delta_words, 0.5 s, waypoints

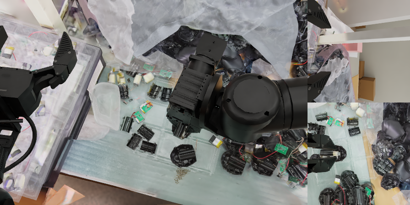R 73 702 167, 0 100 -1, 91 0 -42, 21. L -210 493 297, 9 29 95, 99 1 -10, 108. Camera 750, 0 95 30, 100 0 0

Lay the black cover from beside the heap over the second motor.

R right 4 down 2 away 8 tipaway 0 close 21
